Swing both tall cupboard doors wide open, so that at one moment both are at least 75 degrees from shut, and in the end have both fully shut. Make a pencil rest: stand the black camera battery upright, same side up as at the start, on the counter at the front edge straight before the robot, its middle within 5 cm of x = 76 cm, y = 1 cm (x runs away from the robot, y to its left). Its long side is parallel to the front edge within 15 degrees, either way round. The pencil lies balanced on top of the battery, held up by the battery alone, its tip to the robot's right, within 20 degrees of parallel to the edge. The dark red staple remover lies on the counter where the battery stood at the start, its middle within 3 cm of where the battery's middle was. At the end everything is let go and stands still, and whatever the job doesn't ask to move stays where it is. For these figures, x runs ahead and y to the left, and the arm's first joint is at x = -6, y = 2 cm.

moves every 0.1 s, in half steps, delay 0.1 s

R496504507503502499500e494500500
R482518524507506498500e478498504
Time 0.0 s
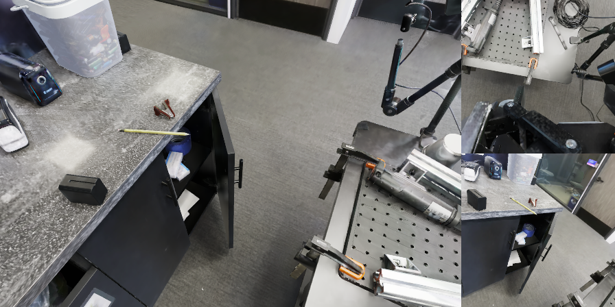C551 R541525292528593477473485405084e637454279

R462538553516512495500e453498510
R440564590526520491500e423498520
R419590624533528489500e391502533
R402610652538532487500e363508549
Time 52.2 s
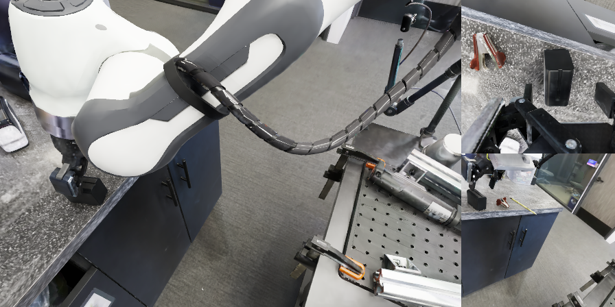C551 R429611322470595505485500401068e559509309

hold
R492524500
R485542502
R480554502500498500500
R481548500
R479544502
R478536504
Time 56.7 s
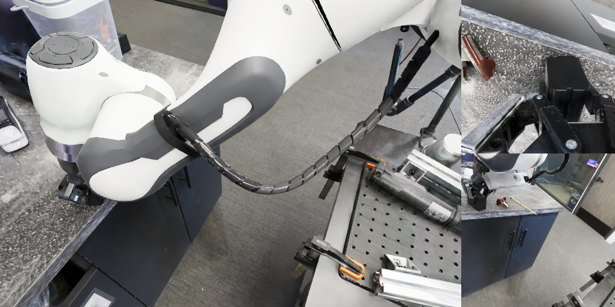C551 R424624322469595504487500401040e556522308

R503376503
R516372530502488501490
R532384552502476501490
R548426576504464501490
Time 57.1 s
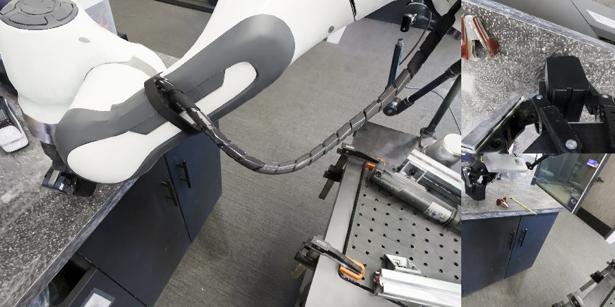C551 R424608325469595503494501400040e559515311

R558462589504458501490
R549486572502466501490
R544494566501464503490
R537494564503460505490
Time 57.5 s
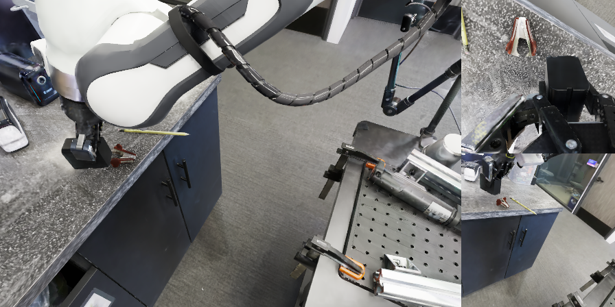C551 R432608338470595499512502401040e564510319

R526486550502466507490
R525486560502464507490
R527488567502460507490
R522488557502466507490
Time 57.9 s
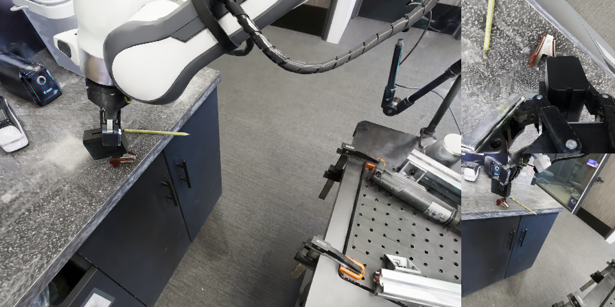C551 R437609346470595495529504404040e567510325

R526492565500466506490
R527496569500462506490
R520496557498468506490
R521498565500466508490
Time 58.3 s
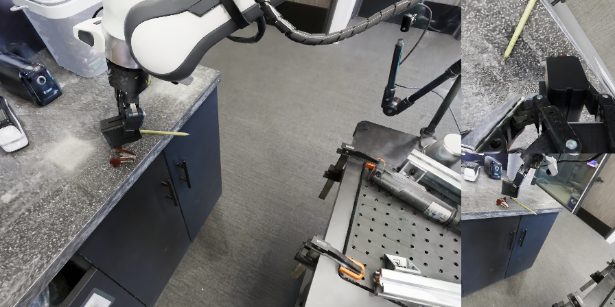C551 R443610357471595491547506412040e572510332

R522498572500462508490
R513496560498468508490
R514496569498466508490
R513496578500462508490
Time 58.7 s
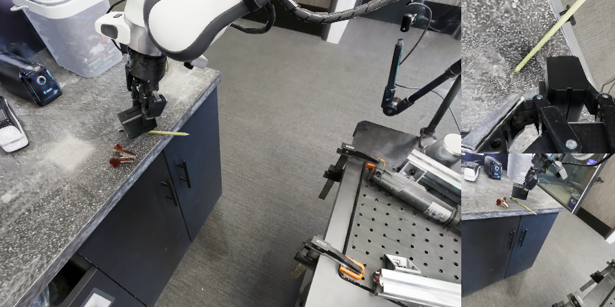C551 R449611365473595487563508423040e576513337

R505496564500468508490
R508498574500466508490
R511500579500464508490
R506498569498470508490
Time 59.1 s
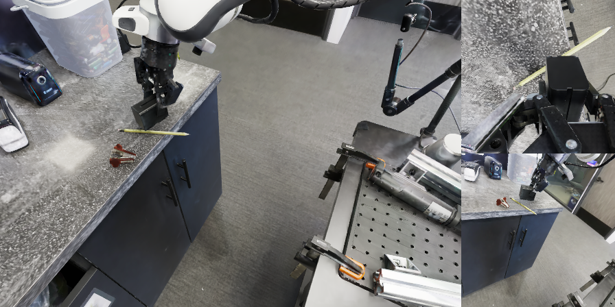C551 R455612375475596484576509436040e577517341

R507506571497470510490
R504514568499472510490
R503518564499472510490
R493512548498482508490
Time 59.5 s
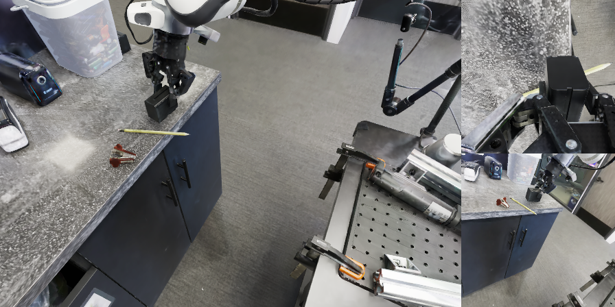C551 R458615382477595481584509447040e578522342

R486516531498490508490
R481518521498496508490
R477522514498498508490
R479520512500500506490
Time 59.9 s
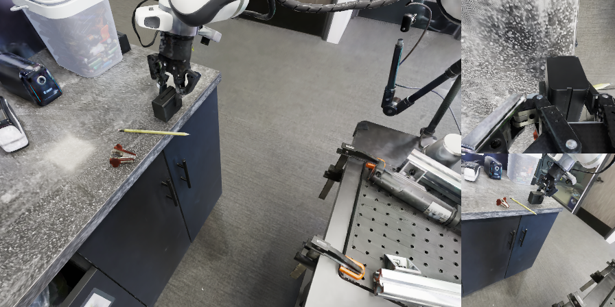C551 R459620385477595479587510451040e577527343

R479516512500502506490
R481512515500502506490
R479508519502502507490
R479508519502502507490
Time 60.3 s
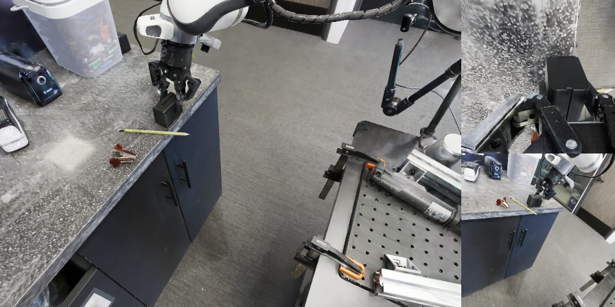C551 R459623384478595477587509451040e576530342

R479508519502502507490
R479504519502502507490
R479500521502502507490
R481496519504502508490
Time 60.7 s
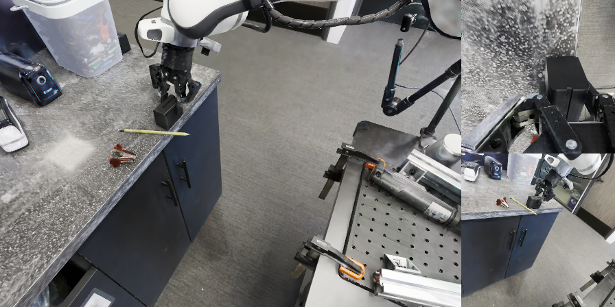C551 R459624384477595477587509451040e576531342

R481496519503502505490
R482496517503502505490e490518491
R482496517503502505490
R486496517
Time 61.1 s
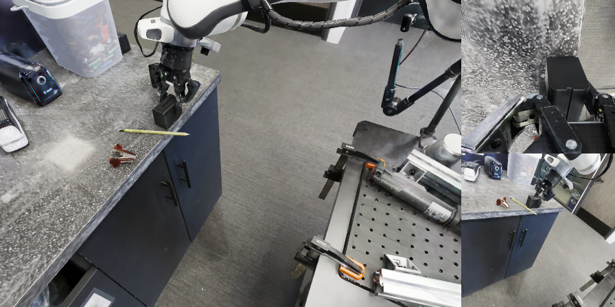C551 R458624385476595478586510451040e575532342

R490496513
R495498511
R498498506
hold
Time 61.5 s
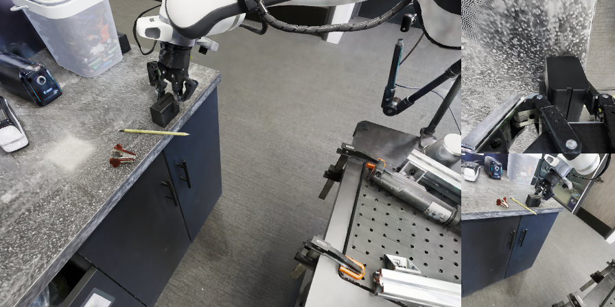C551 R456624387475594479586512450040e574534341

hold
R503498497
R503498497
R503498497
R503498497
R503498497
R503498497
R503498497
R503498497
R503498497500500500520
